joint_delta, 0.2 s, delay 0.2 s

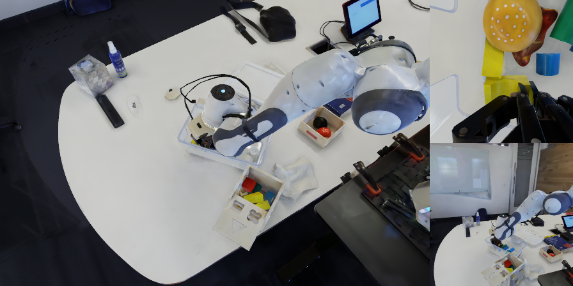R joints 35 70 -1 -75 8 156 -106, 623 424 37, 15 15 -98, -72 -67 -21, 9. Camera 122 690 968, 45 -28 -85, -55 -84 -1

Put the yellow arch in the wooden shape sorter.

R506351496363499489503491
